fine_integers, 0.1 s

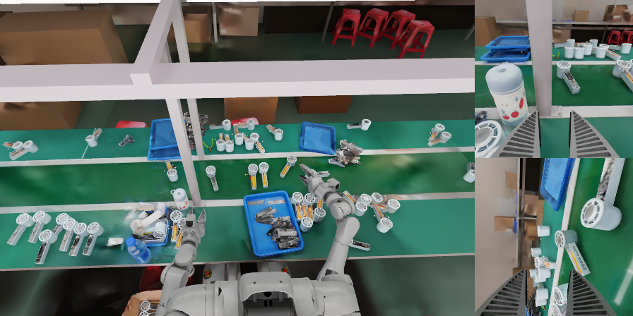R 663 -301 153, 88 29 -38, -36 -12 -93, 64. L 457 256 105, 88 -3 -47, -2 -100 2, 47. Camera -121 78 1242, 63 -2 -78, -2 -100 1
66341,-30058,15292,-16638,11990,-8127,6412,45703,25590,10538,26708,-131,15982,4667

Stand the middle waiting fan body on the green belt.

66341,-30072,15282,-16637,11996,-8130,6537,43169,27770,10207,26717,-179,15828,4716
